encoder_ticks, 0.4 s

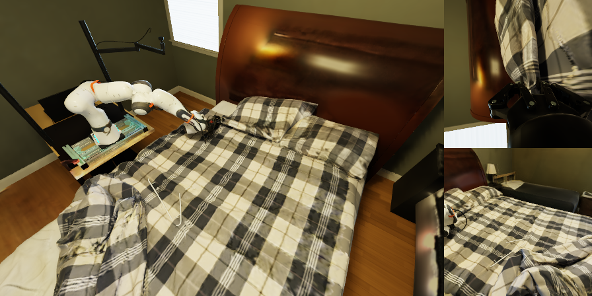R joints 38 81 25 -66 145 141 87, 455 733 84, 34 92 -18, -6 -17 -98, 33. Camera 1244 -251 1053, -44 54 -72, 78 63 0
2475,2968,2327,1301,3700,3654,3033,33

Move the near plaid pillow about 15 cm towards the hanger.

2466,2936,2327,1269,3707,3669,3027,0
